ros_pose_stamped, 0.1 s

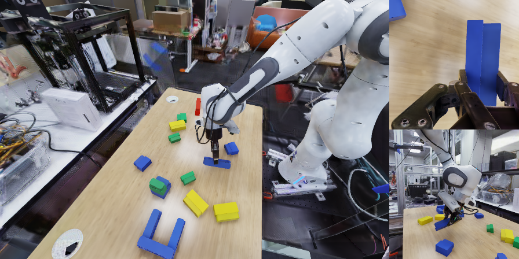R 402 62 69, -22 42 -88, -9 89 45, 38. Camera 452 489 696, 10 -69 -72, -98 -18 4
pose: {position: {x: 0.4019, y: 0.0617, z: 0.0687}, orientation: {x: 0.069, y: -0.967, z: -0.226, w: 0.100}}
gripper: {position: 0.0383}

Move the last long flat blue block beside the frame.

pose: {position: {x: 0.4518, y: 0.0523, z: 0.0567}, orientation: {x: 0.052, y: -0.932, z: -0.340, w: 0.114}}
gripper: {position: 0.0002}
